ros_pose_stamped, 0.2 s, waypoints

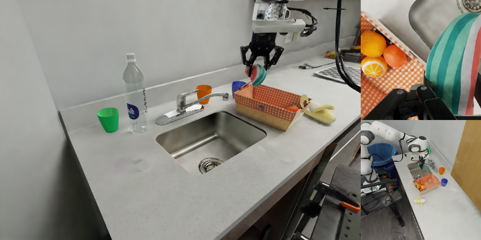R 518 -235 215, -1 0 -100, 77 63 0, 46. Camera 240 451 431, 60 -62 -51, -73 -69 -1
pose: {position: {x: 0.5177, y: -0.2347, z: 0.2153}, orientation: {x: -0.428, y: -0.904, z: 0.002, w: 0.002}}
gripper: {position: 0.0461}

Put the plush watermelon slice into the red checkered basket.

pose: {position: {x: 0.5289, y: -0.2790, z: 0.2054}, orientation: {x: -0.436, y: -0.900, z: 0.002, w: 0.002}}
gripper: {position: 0.0062}
